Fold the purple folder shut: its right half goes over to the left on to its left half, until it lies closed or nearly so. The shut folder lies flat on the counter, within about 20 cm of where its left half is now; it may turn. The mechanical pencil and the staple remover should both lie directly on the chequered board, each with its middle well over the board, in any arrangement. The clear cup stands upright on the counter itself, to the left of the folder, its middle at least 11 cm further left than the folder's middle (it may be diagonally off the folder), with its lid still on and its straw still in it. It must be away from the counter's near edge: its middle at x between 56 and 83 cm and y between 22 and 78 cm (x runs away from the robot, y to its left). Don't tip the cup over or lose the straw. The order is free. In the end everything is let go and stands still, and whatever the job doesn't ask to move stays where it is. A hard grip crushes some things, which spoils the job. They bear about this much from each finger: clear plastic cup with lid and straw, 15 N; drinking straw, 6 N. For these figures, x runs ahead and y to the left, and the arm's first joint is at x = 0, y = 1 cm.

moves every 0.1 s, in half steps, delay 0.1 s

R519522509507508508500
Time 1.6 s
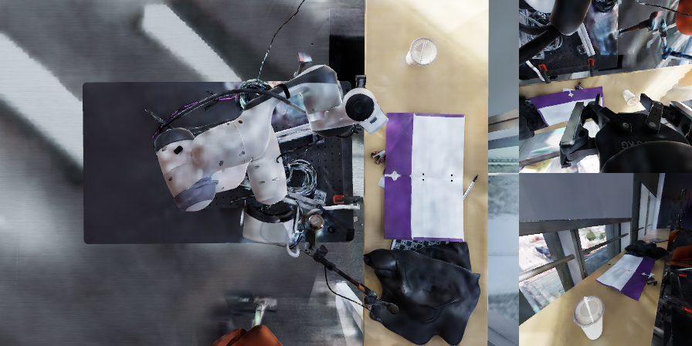C589 R579914306517597519506480598085e456840253

R537542518515518517500
R541546521517520519500
R555558523520524525500
R564564528522526529500
R560550528520524525500
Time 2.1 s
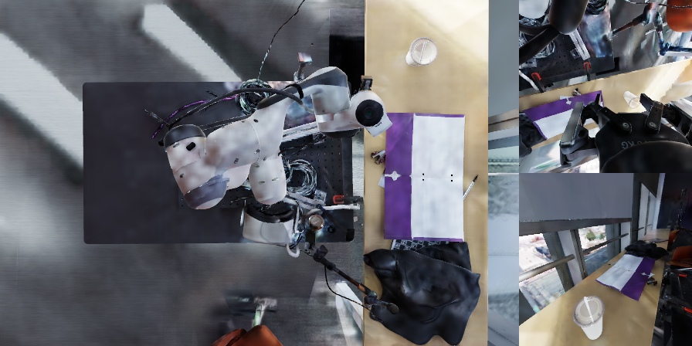C589 R583921308511596525516473595085e464835255

R566552532520524527500
R572554537522528527500
R564544532521524523500
R568550532520526525500
R574556535522528527500
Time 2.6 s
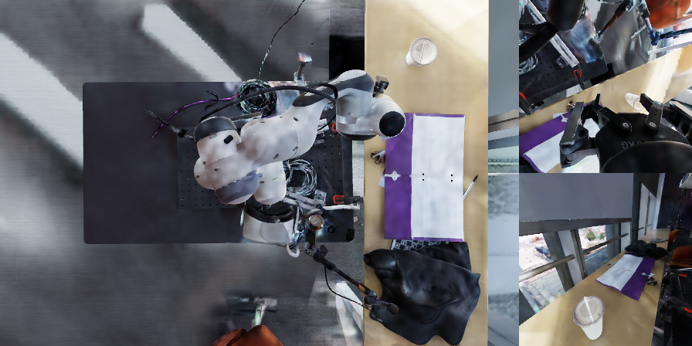C589 R591932312502593536534466588085e484826258

R566546530519522523500
R570554530520524525500
R574558535522526527500
R566550530521522521500
R572556531521522523500
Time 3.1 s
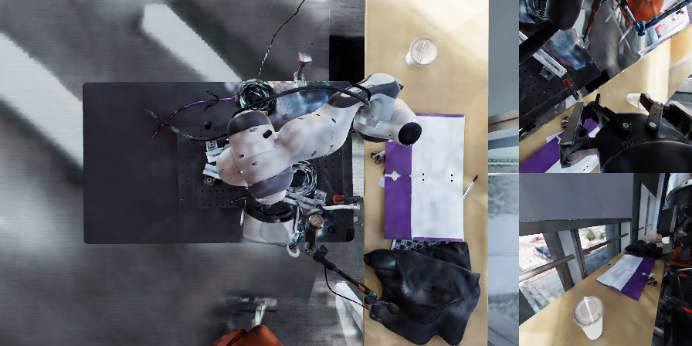C589 R600941317494588547553463576085e504823261

R576560531523524523500
R568550528521520519500
R572558529523522521500
R574562531524524526500
R564550528521520521500
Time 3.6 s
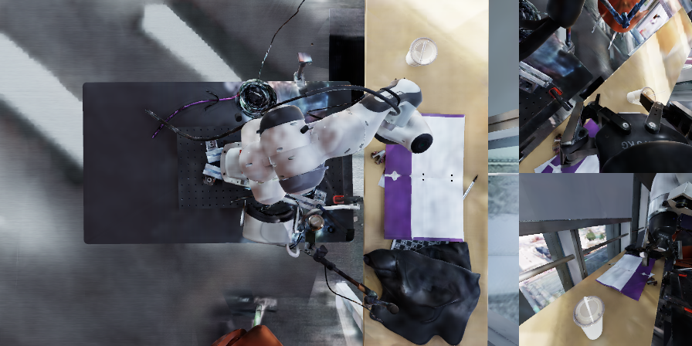C589 R609951321490580558568463563085e523825264

R568554530523520523500
R572556533526522526500
R562544530525518522500
R566552528525520524500
R572556531526524526500
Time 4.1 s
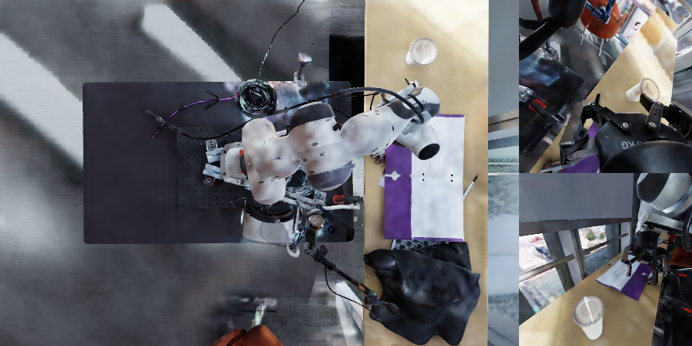C589 R618961325488572569581467548085e541832266

R564546528525520522500
R568552530525522524500
R572556533526524526500
R562546530523520523500
R566552532524522526500
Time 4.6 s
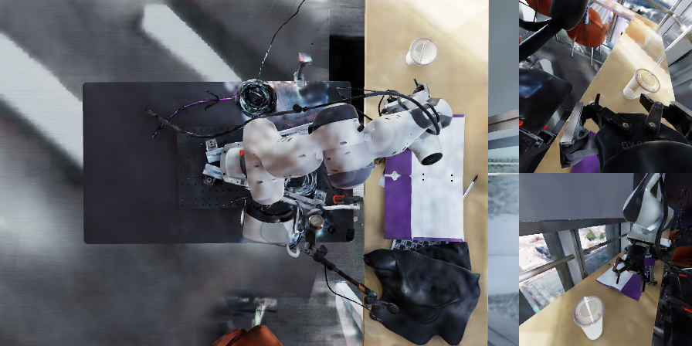C589 R627971329490561579591473533085e556841266

R572556535526526530500
R564544532524524526500
R566548532524524526500
R566546532524524526500
R564542530525522524500
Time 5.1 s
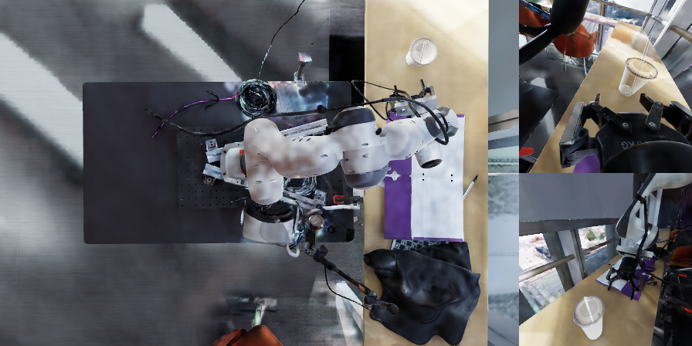C589 R635981333493550586597484517085e568853266

R553530525519516517500
R547524521517514515500
R545518521517514515500
R543514521515514515500
R539512516515512513500
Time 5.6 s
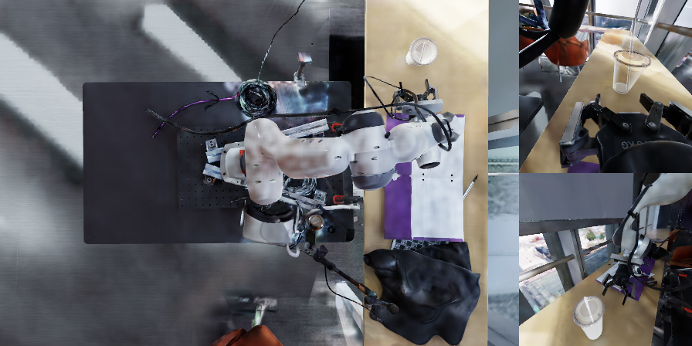C589 R642988336497543590599492507085e575863265

R533512514513512513500
R531510514513510511500
R529508514511510511500
R529506514511510511500
R529504512511508511500
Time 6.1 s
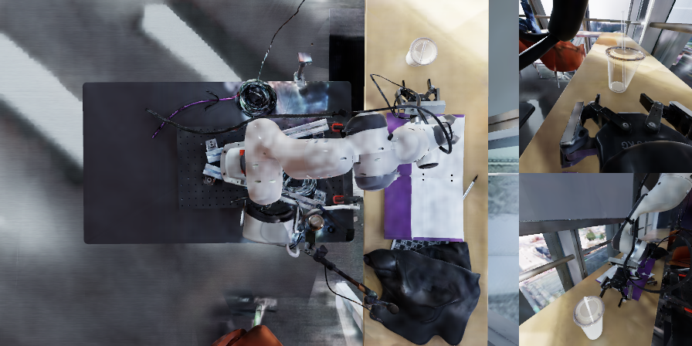C589 R645991338499539592600496502085e578868264

R525500510509506509500
R522498507510506507500
R518494507508504504500
R516494507508504504500
R514492507508504504500
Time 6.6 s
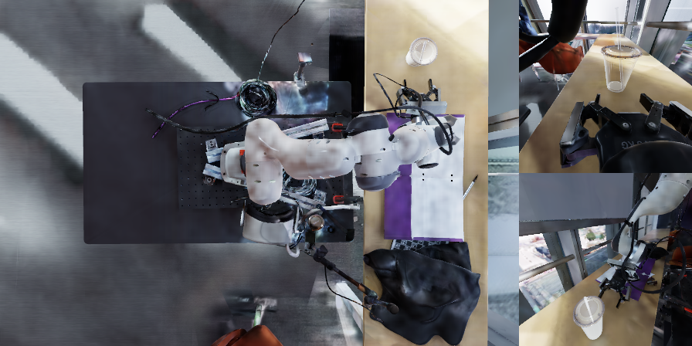C589 R647993338500537593600499500085e579870264

R514492507508504504500
R512494505506504502500
R508498502
R504500500
hold
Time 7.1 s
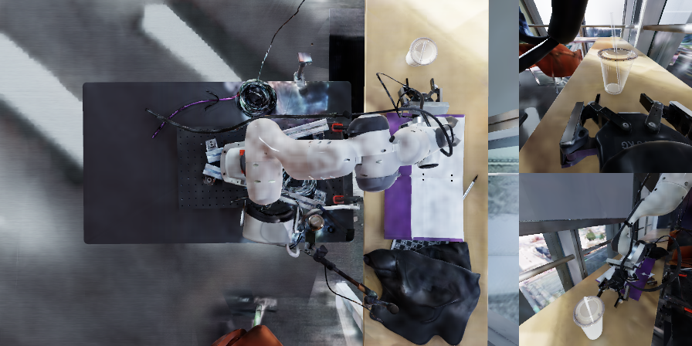C589 R648992339501534594600500498085e580871263

hold
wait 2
R498506530
R498516558500498500500
R499524580
R500528564
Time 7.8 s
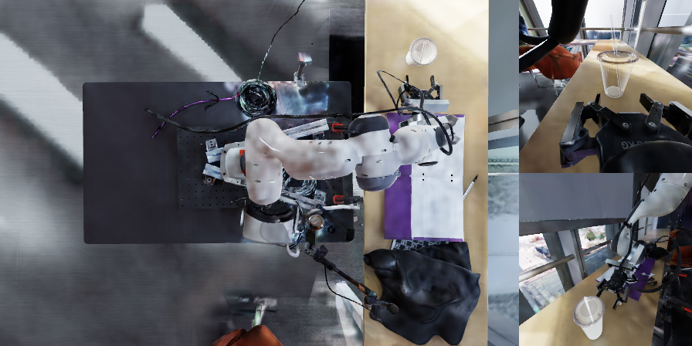C589 R648991343501532595600500499085e580872264

R504530560492498499500
R507526553492500499500
R509522547492502499500
R507518543492502499500
R506518538492502499500
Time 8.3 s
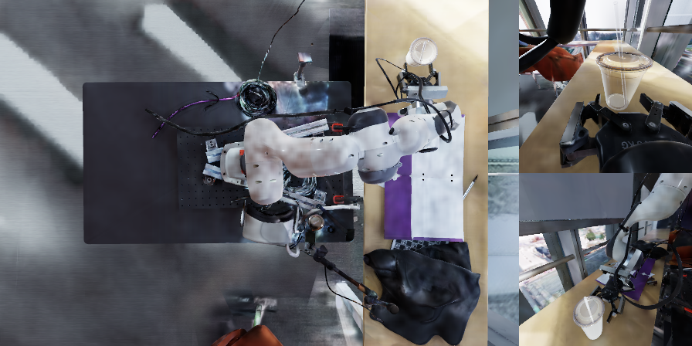C589 R647993355500531595600501500085e581876269

R506516532492502498500
R506516526492502498500
R505516516492502498500
R503516514492502498500
R503516516492502499500
